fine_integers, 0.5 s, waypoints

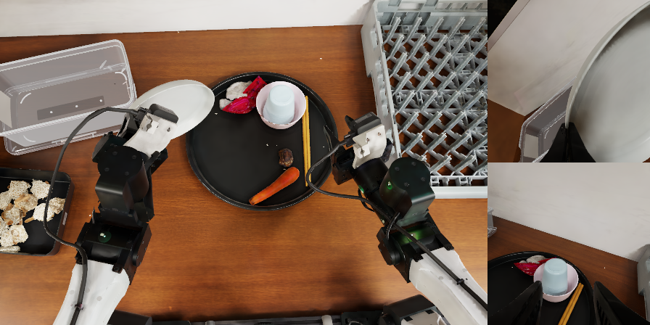R 347 -142 234, 92 35 -18, 37 -92 11, 40. L 359 226 276, 96 16 -24, -4 -75 -66, 2. Camera 28 47 893, 37 -2 -93, -5 -100 0
34695,-14210,23372,-22276,-5402,-19021,4034,35944,22566,27602,-20292,6125,-14915,195

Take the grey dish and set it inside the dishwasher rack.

36998,-11103,25734,-21542,-6379,-18783,3980,39116,14961,28647,-21899,7983,-17065,0
